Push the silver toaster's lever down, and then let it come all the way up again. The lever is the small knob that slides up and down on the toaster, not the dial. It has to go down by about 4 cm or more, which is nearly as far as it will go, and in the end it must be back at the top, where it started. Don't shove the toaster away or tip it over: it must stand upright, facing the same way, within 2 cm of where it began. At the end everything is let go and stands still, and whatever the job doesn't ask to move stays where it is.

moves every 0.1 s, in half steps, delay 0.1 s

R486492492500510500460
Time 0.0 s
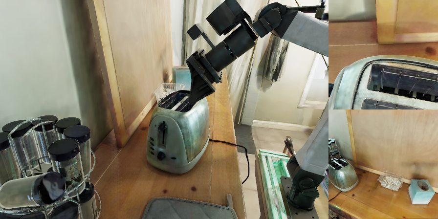C524 R519550379428567520528502596073

R473486483500518500460
R449484471500532497460
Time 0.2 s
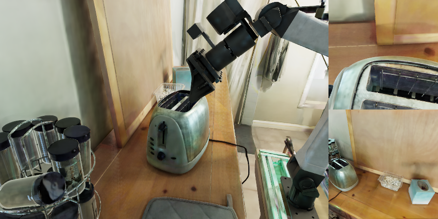C524 R518549379428566521530502595049

R439496465497544493462
R461512480497540490483
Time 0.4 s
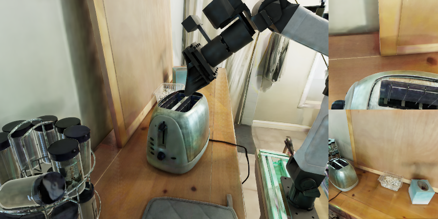C524 R513545375427563525534502594009

R467530484498546486500
R473534486498550486500
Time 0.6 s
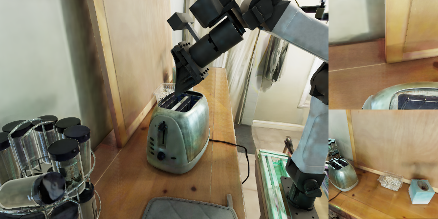C524 R507545371429564529540503591000

R476524493500544490500
R476534486500540490500
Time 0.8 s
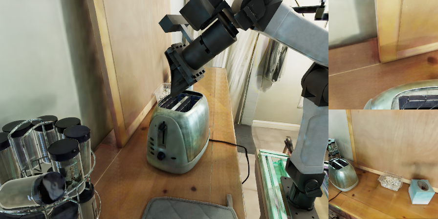C524 R503546370433565536550502587000

R487540494501538488500
R486536492500536490500
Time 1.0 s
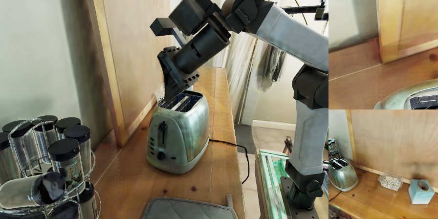C524 R500547368437565541556502583000

R487536491500532490500
R496532495501524491500
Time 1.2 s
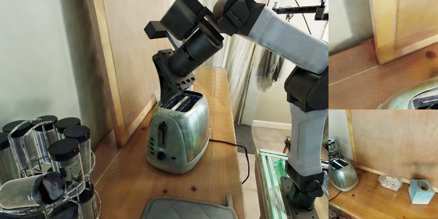C524 R497549367440566546562502578000

R501528498501520491500
R503526500501518491500
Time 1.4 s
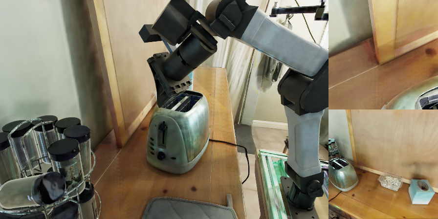C524 R496550366443566548566502575000

R500526497501516491500
R496530495502516490500
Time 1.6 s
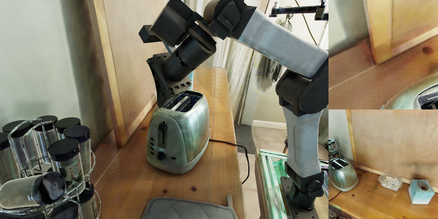C524 R495550366444566550569503573000

R497534493502514490500
R499532494502514490500
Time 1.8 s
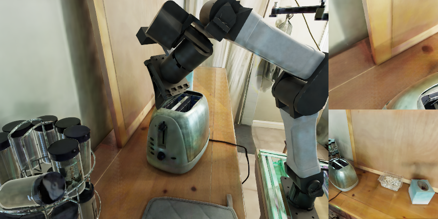C524 R494551365446566552571502571000

R504526498502512490500
R507520500501508491500
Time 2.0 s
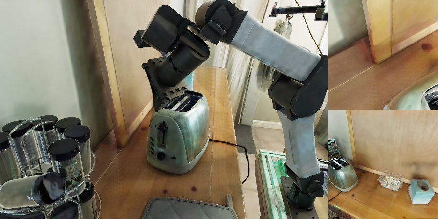C524 R493553365448566553572502569000

R509516501503506492500
R512518501501504491500
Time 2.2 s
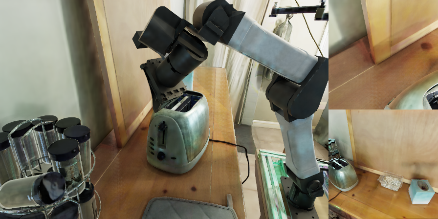C524 R493553364448566554573502568000

R510518500501504491500
R510518500501502491500
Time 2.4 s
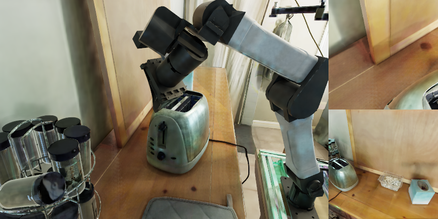C524 R493553365449566554574502567000

R507516500503502492500
R504514501502502494500
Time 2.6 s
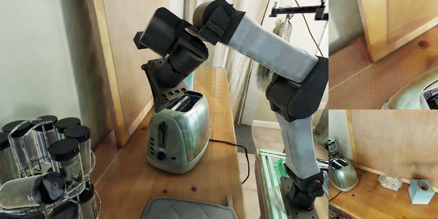C524 R494553365450567555574501567000

R503512500
R500510500
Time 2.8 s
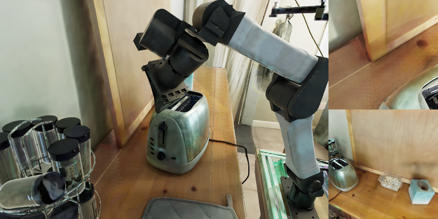C524 R494554365451567555575500567000

R497508500
R498504499
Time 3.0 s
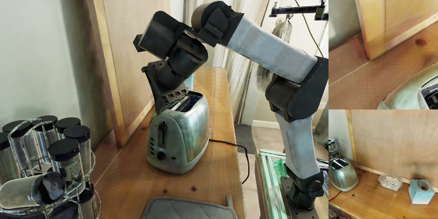C524 R494554365452568556575499566000

hold
hold
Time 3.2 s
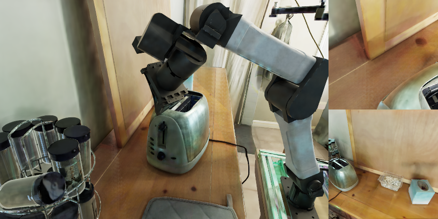C524 R494555365452568556575499566000

hold
R501508498
R502516497
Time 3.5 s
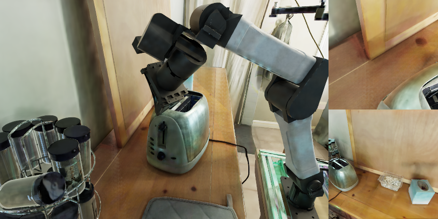C524 R494555365452568556575498566000

R502522497
R497506498499498512500
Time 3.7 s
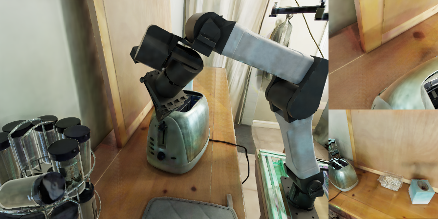C524 R495561364457570556575493566000

R492492497498498520500
R492496497497498518500
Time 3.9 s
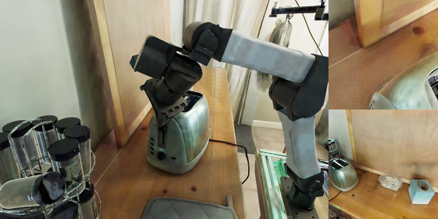C524 R496563364456570557575493566000

R492518497498498510500
R491534496497498508500
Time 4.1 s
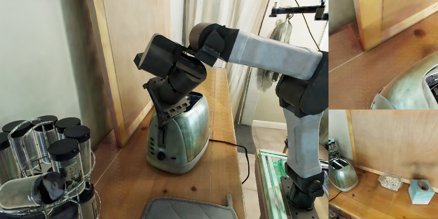C524 R496563364454568557575496566000

R492550494497498505500
R495554494
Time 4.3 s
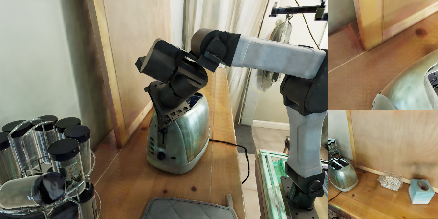C524 R496566364453568557575496566000

R495538494
R496530492495498504500
